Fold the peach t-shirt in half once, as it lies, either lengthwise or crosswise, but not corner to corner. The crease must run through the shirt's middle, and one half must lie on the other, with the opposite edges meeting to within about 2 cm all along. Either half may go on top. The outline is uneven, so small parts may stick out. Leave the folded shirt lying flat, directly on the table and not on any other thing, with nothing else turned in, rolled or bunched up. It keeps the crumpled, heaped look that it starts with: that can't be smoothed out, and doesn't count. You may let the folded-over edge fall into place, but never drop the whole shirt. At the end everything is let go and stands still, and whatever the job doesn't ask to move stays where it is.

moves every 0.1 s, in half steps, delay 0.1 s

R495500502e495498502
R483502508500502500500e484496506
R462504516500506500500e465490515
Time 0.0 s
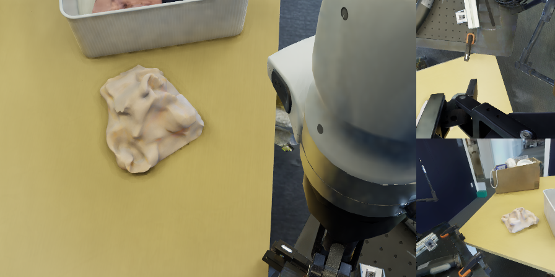C566 R528624276510599491462496408086e641552269

R436506531502510501500e441484524
R407510546502514501500e412480535
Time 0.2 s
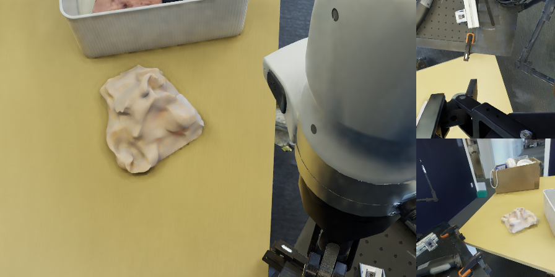C566 R527625276510599491461496408086e640552269

R381520561502518501500e386480545
R360532573503522499500e359484555
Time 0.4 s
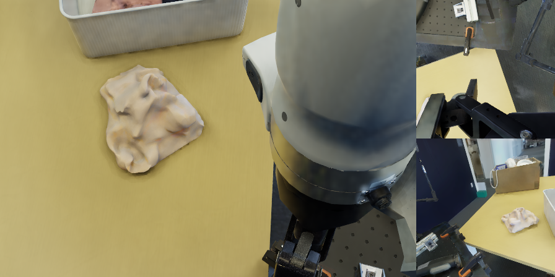C566 R521626279508599491458495409086e635551271

R343548587503524499500e338492563
R329566599505528498500e322504569
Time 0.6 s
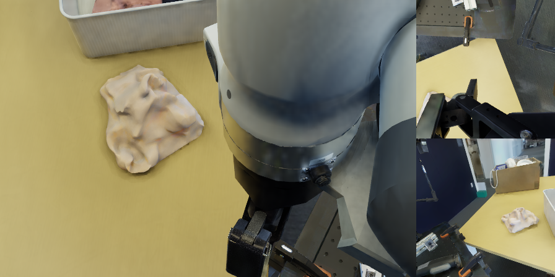C566 R513628284507599491454495411086e627550275

R319586610505530498500e309520574
R315608619508532497500e301540577
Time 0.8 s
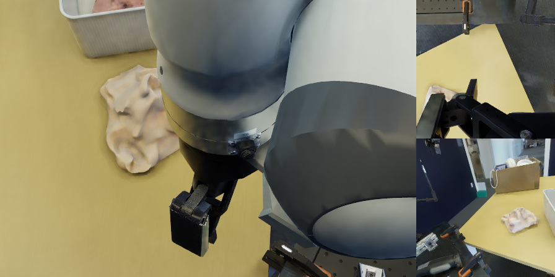C566 R502633291507599491448496415086e616550279

R314632623510534498500e297560578
R318654627512534497500e297582576
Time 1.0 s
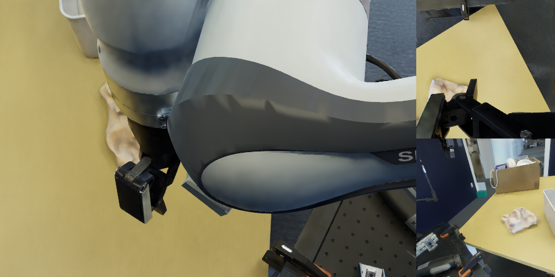C566 R490641300506600492441497419086e603552285

R328674634514534498500e304604576
R376626600510524498500e359584555
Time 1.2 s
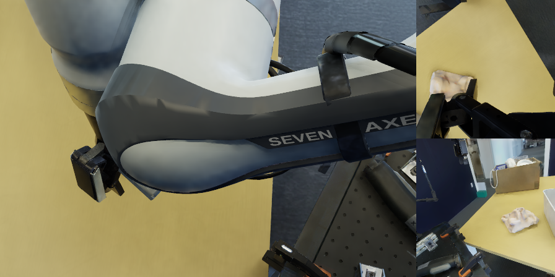C566 R478653308506600495435500424086e590557290

R386638602512524499500e367598552
R393650608515526500500e374612551
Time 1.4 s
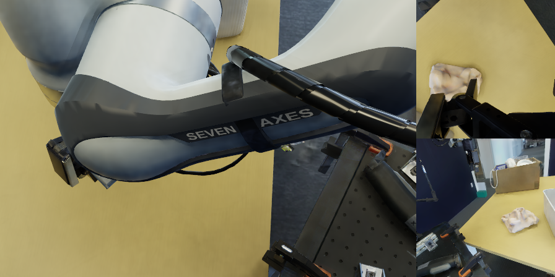C566 R469666316507600496430503429086e578563294

R393678621519528502500e372634550
R402708625520526500500e372656552
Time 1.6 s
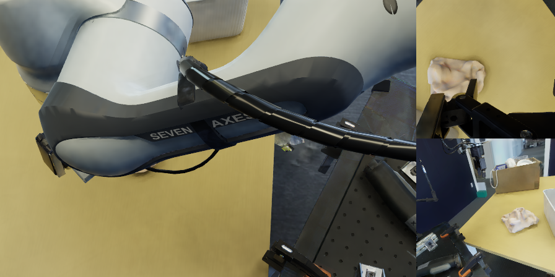C566 R463676323507600499426505433086e570570298

R417726621520524500500e381672550
R432726612522522501500e395678543
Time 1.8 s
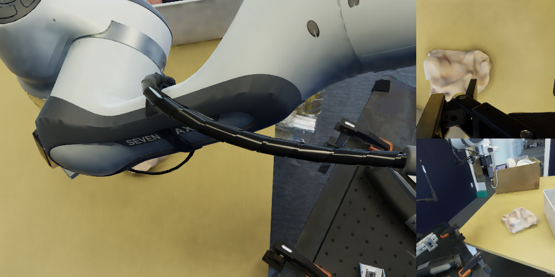C566 R458692332508600503422508438086e562580301

R446714601522520501500e416676535
R458692589519516502500e435666528
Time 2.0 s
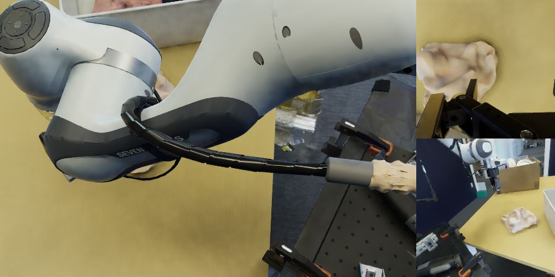C566 R455710339509599507419511443086e554592304

R468668576519512502500e451652522
R475644566518510504500e465636515
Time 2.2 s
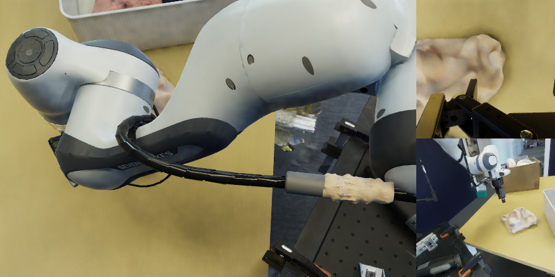C566 R454725345510599511417514447086e550603307

R480618555516508503500e475614511
R483588543514506504500e483592508
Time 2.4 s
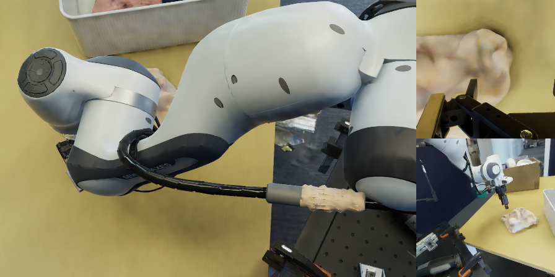C566 R454737349511598514416516449086e547612308

R483556534509504504500e489566504
R480526524507502503500e495540502
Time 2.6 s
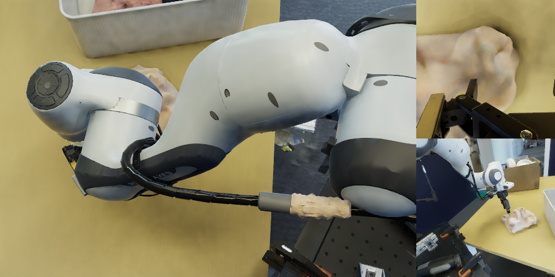C566 R454744351511598516415517450086e546618308

R483504519507502503500
R483494514505502502500
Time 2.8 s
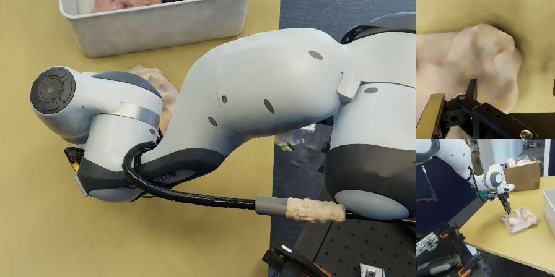C566 R454747352511598516415517451086e546621309

R488492512
R491494511
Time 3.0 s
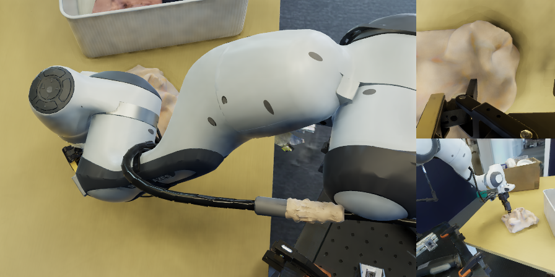C566 R453746352510598517415517451086e545621309

R496498509
R499500508
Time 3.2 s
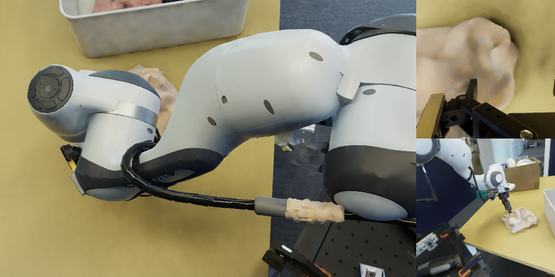C566 R452746353509598517414517451086e545622309

R499500506
hold
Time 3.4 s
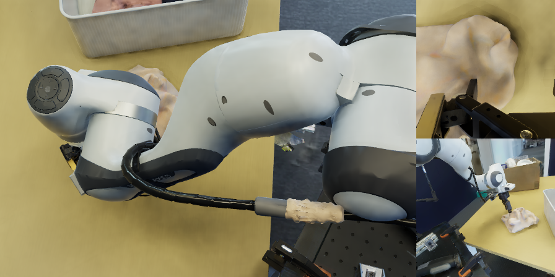C566 R452746353509598518414517452086e545622309

hold
hold
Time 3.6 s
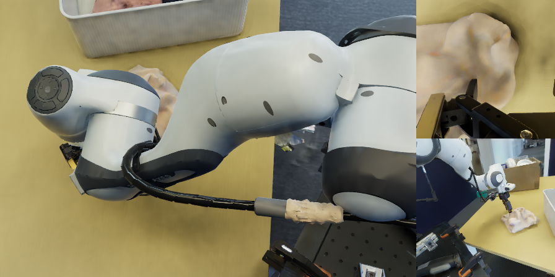C566 R452746354509598518414517452086e545622309

hold
hold
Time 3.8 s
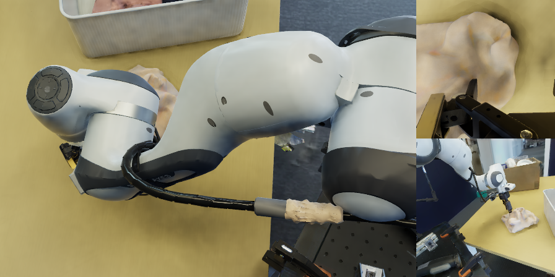C566 R452746354509598518414517452086e545623309

hold
hold
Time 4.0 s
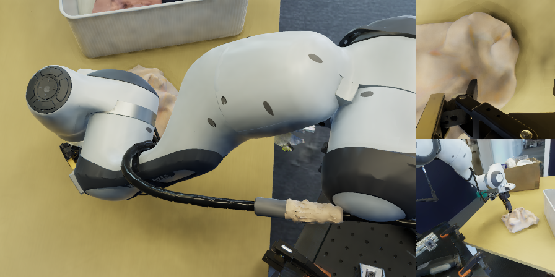C566 R452746354510598518414517452086e545623309

R502506496500498500460
R501512498500498500460
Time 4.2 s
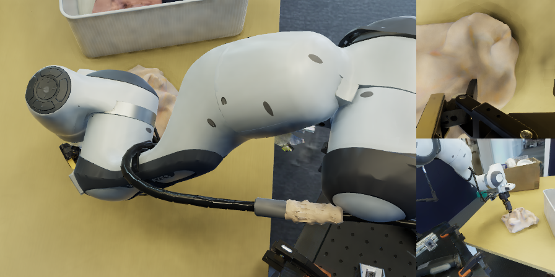C566 R452746354510598518414518452086e545623309

R501514498500496500460
R501518498501496503468
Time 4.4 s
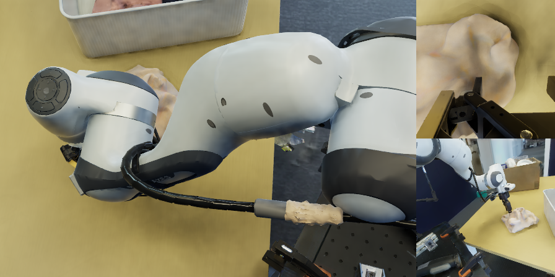C566 R452746353510598518414518452071e545623308

R498520499501494503477
R496518500501494503486
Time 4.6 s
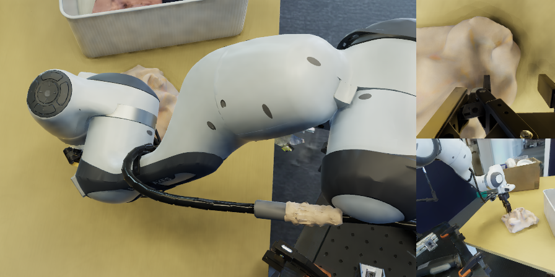C566 R453748353511598519415519451053e545623308

R493518501500496504495
R490518502500496504500
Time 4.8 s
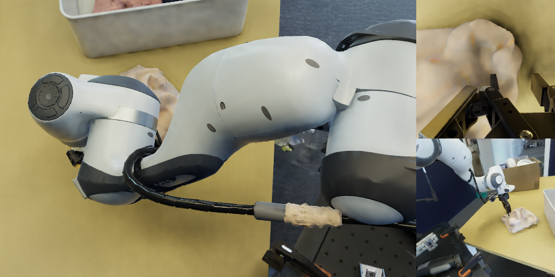C566 R453749353511598519415519451043e545624308

R490518502499496506500
R488518503499496506500
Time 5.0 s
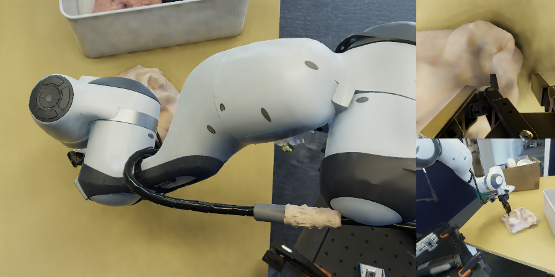C566 R453750353511598519415519451044e545625308

R488518503499496506500
R488520503499496506500
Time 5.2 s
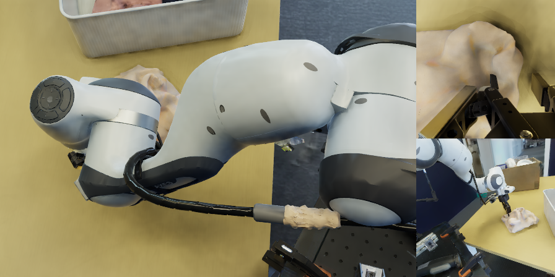C566 R453750353511598519415519451044e545625308

R490522502499496506500
R500500500500500500500
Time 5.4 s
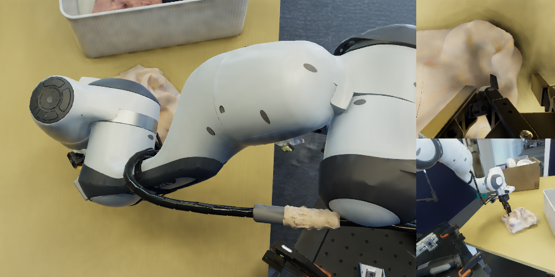C566 R453751353511598519415519451044e545626308

R500500500
hold
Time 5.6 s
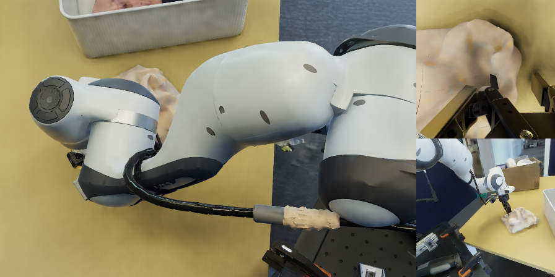C566 R453750353511598519415519451044e545626308

hold
R500508500500500500460
R500516500500500500460
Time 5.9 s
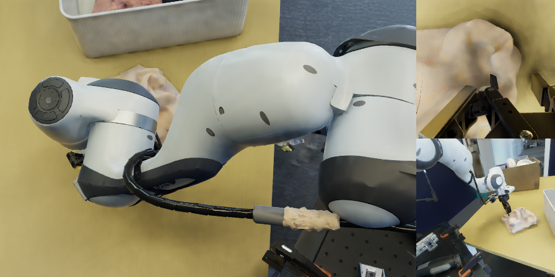C566 R453750353511597519415519451043e545626308

R500516500500500500460
R501516498499500502468
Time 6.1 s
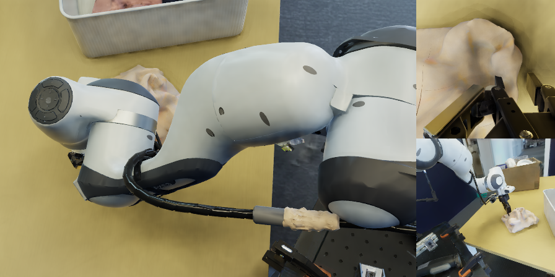C566 R453750353511597520415520451028e545626308

R498498495497500501477
R502482495497500501486
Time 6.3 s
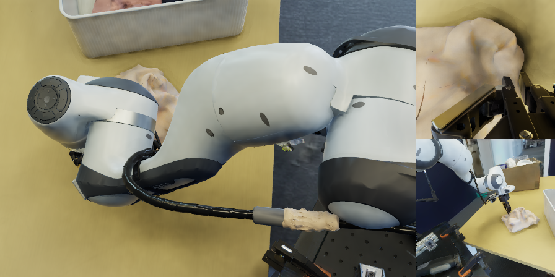C566 R453750354511597520415520451012e545626308

R510458502492500507492
R514434504486498516492
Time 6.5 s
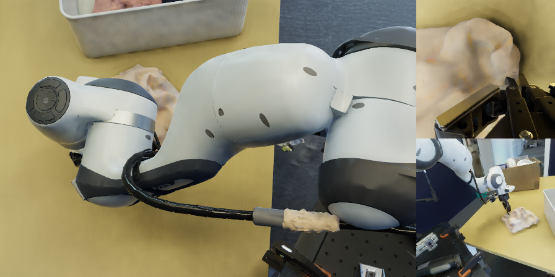C566 R452749353511597520415520451008e545626308

R523420508482498520493
R532416506477496522493
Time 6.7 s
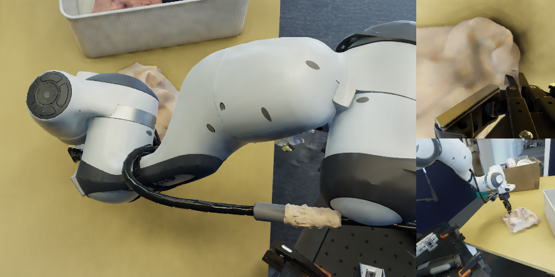C566 R452746355509598520415517451008e546623309

R533436495479496517493
R529456484484496512493
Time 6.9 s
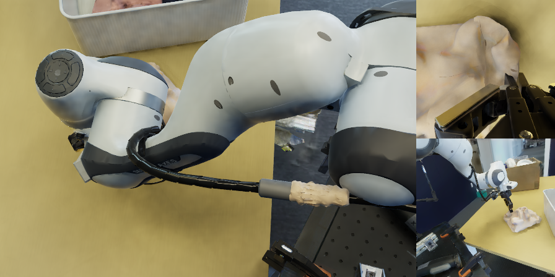C566 R453741358504599517414512451008e547617312

R520476474488494508493
R512488468490494507493
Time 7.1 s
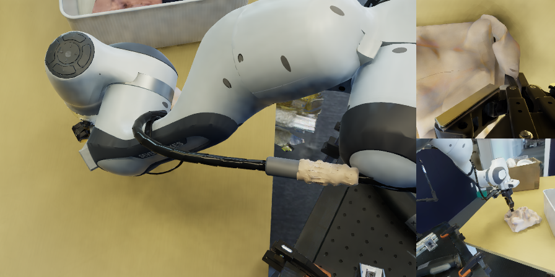C566 R454738359503599515414510451008e549613313

R507490470490494507493
R506490476490496507493
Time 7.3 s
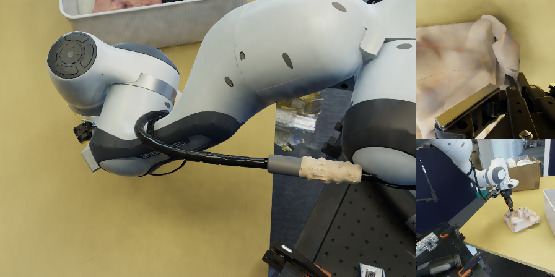C566 R455738358502599514414509450008e549611313

R510490483492498503493
R516496488494498499493
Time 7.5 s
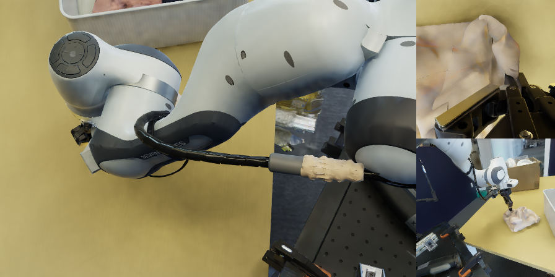C566 R454737356500599512414506449008e550610313

R517504492
R514510493
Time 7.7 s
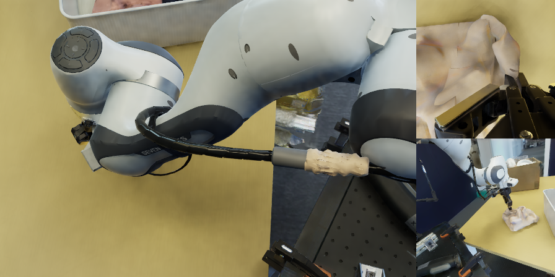C566 R454736356500599511414505448008e550608314

R508512497
R503508499
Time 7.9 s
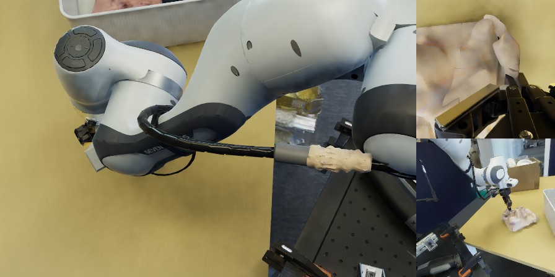C566 R456736355500599510415505448008e551608314

R497504501
R495502502
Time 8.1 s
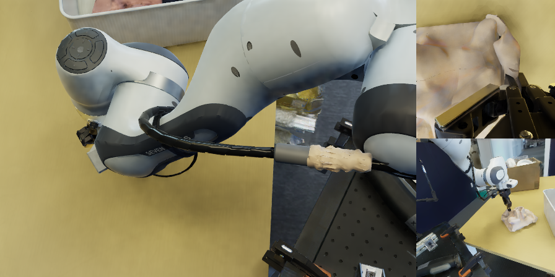C566 R456737355500600510415505448008e551608314

R495502502
R495502502
R495502502
R495502502
R494502504
R495502502
R495502502
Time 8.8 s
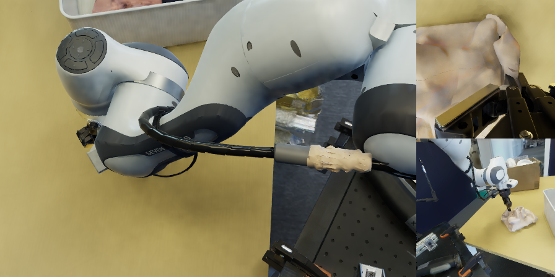C566 R456737355500600510415505448008e551608314

R497502503
R497504501
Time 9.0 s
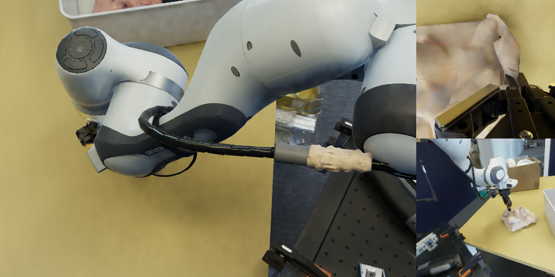C566 R456737355500600510415505448008e551608314

R497504501
R499504502
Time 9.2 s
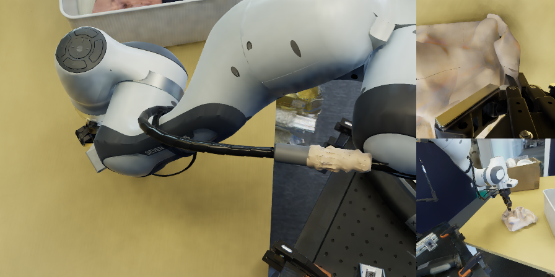C566 R456737355500599510415505448008e551608314

hold
hold
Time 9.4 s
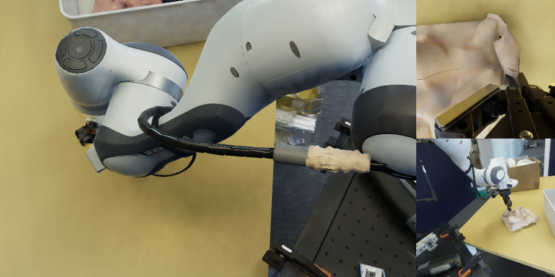C566 R456737355500599510415505448008e551608314

hold
R508476506495496511493
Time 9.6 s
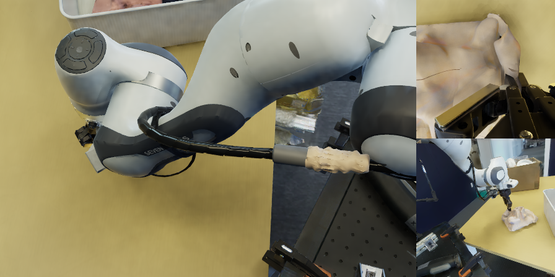C566 R455737355500599510415505448008e551609314

R515454511489490519493
R537436525479486528493
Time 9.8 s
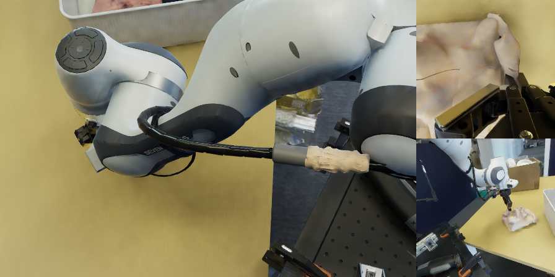C566 R455737356498600509415503448008e551608315

R564422538471484531493
R586426547467484529493
